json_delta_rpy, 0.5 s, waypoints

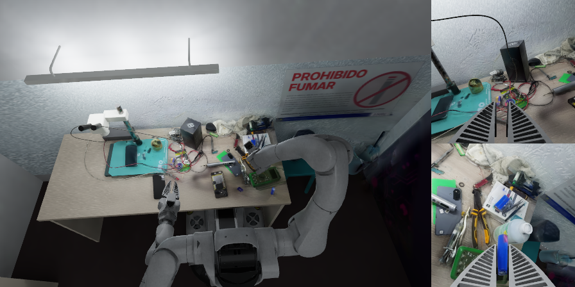R 478 -196 211, 50 -21 -84, 39 -81 44, 16. L 370 271 184, 93 -2 -37, -13 -95 -28, 17. Camera -146 49 1367, 53 -1 -85, -6 -100 -2

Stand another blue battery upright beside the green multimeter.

{"right": {"position": {"x": -23.6, "y": -5.0, "z": 0.2}, "rotation": {"roll": -3.2, "pitch": 6.7, "yaw": 5.0}, "grip": 0.07}, "left": {"position": {"x": 0.0, "y": -0.4, "z": 0.0}, "rotation": {"roll": 0.2, "pitch": -0.1, "yaw": -0.3}, "grip": 0.15}}
